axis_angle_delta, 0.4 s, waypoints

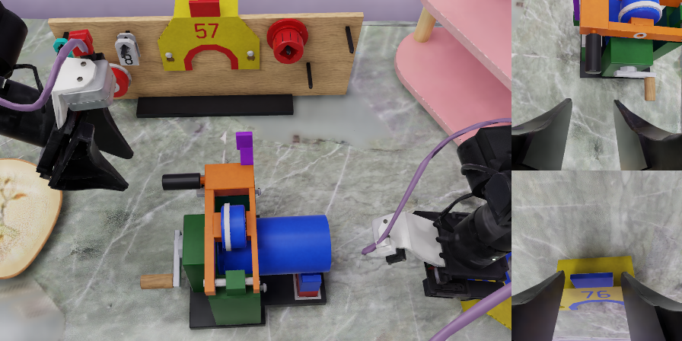R 227 -277 57, -1 20 -98, 100 1 -1, 59. L 310 158 205, -2 -84 -54, -99 -4 10, 45. Camera 5 -10 706, 51 1 -86, 1 -100 -1

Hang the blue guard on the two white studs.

right position: -0.1 -0.7 -1.1; rotation: -0.01 0.06 1.00 4.2; gripper: 6.0
left position: 0.0 0.0 0.0; gripper: 4.6
